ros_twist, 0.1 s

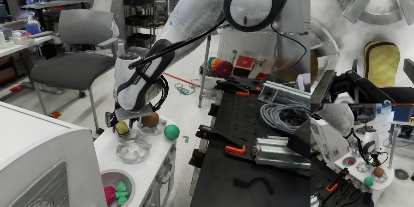R 720 -47 24, 19 -2 -98, 60 80 10, 74. Camera 291 522 598, 36 -76 -54, -90 -43 0

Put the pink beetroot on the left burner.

twist: {linear: {x: 0.000, y: 0.000, z: 0.000}, angular: {x: 0.00, y: 0.00, z: 0.00}}
gripper: {position: 0.074}
